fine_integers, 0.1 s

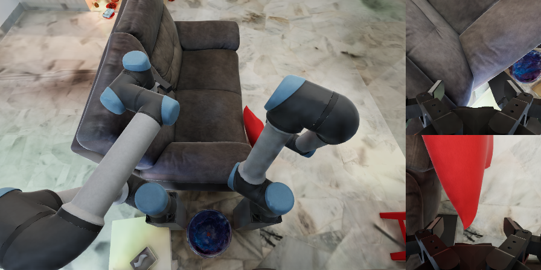R 356 -368 563, -12 -9 -99, 9 -99 8, 85. L 325 246 916, -1 -2 -100, -67 -74 2, 85. Camera -155 47 1612, 48 0 -87, 0 -100 0
35608,-36848,56311,30451,1235,-1961,8499,32548,24609,91640,29151,-11206,-90,8488

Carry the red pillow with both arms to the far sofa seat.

34818,-36793,55464,30466,1605,-2155,8500,32540,24613,91628,29151,-11206,-96,8488
